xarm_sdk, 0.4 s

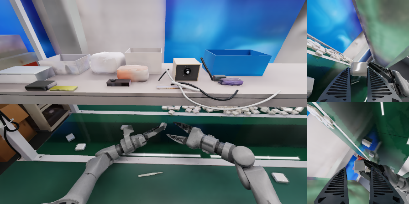R 560 -79 143, 66 72 -20, -69 48 -54, 70. L 588 -10 125, 49 -86 13, -71 -30 64, 48. Base. Camera 50 24 658, 84 1 -54, 0 -100 -1
right.set_servo_cartesian([559.6, -79.3, 143.0, -110.4, 54.5, -59.3])
right.set_gripper_position(497)
left.set_servo_cartesian([588.4, -9.9, 125.2, 78.4, -49.1, 38.2])
left.set_gripper_position(339)
base.move(0.0, 0.0, 0.0)

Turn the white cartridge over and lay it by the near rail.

right.set_servo_cartesian([572.5, -67.1, 137.4, -111.2, 54.4, -60.2])
right.set_gripper_position(500)
left.set_servo_cartesian([588.4, -10.0, 125.2, 78.6, -49.1, 38.0])
left.set_gripper_position(301)
base.move(0.0, 0.1, 0.0)
